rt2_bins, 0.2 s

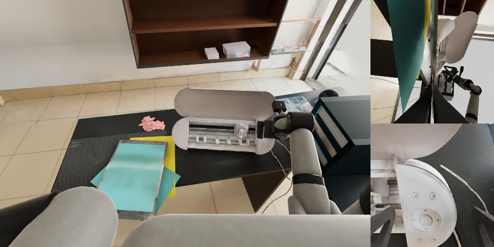R 560 -282 111, 57 -5 -82, -9 -100 0, 88. L 258 291 58, 83 -55 -10, 12 0 99, 2. Base. Camera 66 58 687, 69 1 -73, 1 -100 -1

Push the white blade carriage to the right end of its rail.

0 121 129 141 127 124 129 116 130 129 127 129 137 128 255 128 128 128
